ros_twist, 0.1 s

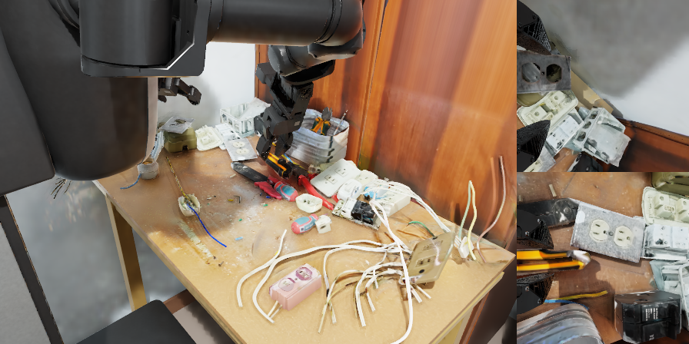R 465 78 34, 7 36 -93, 98 -19 0, 32. L 347 318 138, 58 42 -70, 59 -80 0, 82. Camera -183 -643 595, 54 65 -53, 77 -64 0

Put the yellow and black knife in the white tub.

right_twist: {linear: {x: -0.003, y: -0.010, z: 0.151}, angular: {x: 0.20, y: -0.01, z: -0.07}}
right_gripper: {position: 0.012}
left_twist: {linear: {x: 0.000, y: 0.000, z: 0.000}, angular: {x: 0.00, y: 0.00, z: 0.00}}
left_gripper: {position: 0.082}
